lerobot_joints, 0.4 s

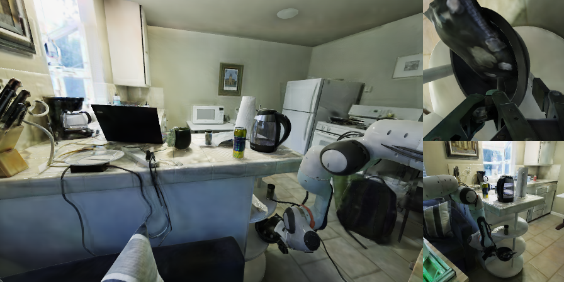R joints -4 84 -4 -87 -157 145 90, 567 -111 -499, 62 -31 -73, -63 35 -69, 37. Camera 134 617 293, 82 -49 -28, -50 -86 4
{"j1.pos": -3.9, "j2.pos": 84.1, "j3.pos": -3.7, "j4.pos": -87.3, "j5.pos": -156.6, "j6.pos": 145.0, "j7.pos": 90.1, "grip.pos": 42}

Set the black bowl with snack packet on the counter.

{"j1.pos": -4.1, "j2.pos": 91.3, "j3.pos": -4.6, "j4.pos": -76.5, "j5.pos": -154.4, "j6.pos": 148.3, "j7.pos": 87.1, "grip.pos": 42}
